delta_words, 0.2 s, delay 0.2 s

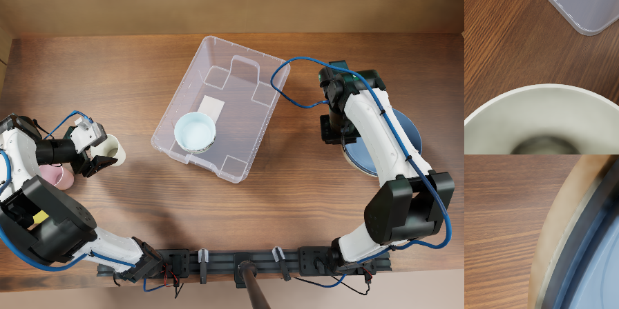R 284 747 275, 30 95 -8, 95 -31 -4, 11. L -333 759 258, 58 75 32, 51 -4 -86, 76. Camera 898, 0 95 30, 100 0 0

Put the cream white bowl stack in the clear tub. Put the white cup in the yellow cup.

R left 39 up 50 away 13 tipaway 3 ccw 15 tipright 2 close 11 L left 33 up 17 near 36 tipaway 1 ccw 15 tipleft 1 close 14
